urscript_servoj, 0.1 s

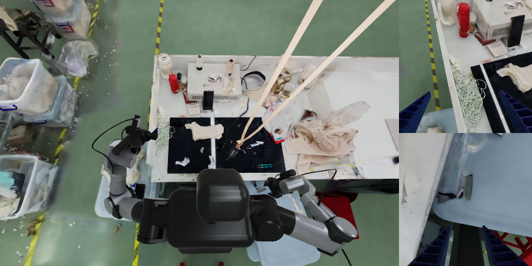R joints 44 -80 -9 -125 -73 56 -9, 103 -403 9, -2 7 -100, -91 -42 -1, 48. L joints -14 47 29 -131 59 87 83, 439 323 280, 78 -21 -59, -25 -97 1, 103. Camera 65 49 1215, 34 -2 -94, -1 -100 1
servoj([0.7682, -1.3889, -0.1573, -2.1813, -1.2753, 0.9840, -0.1609]) # right
rq_move(136) # right
servoj([-0.2364, 0.8150, 0.5044, -2.2796, 1.0225, 1.5242, 1.4500]) # left
rq_move(0) # left

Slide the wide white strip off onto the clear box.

servoj([0.7340, -1.4017, -0.1958, -2.1992, -1.3816, 1.0352, -0.0673]) # right
rq_move(127) # right
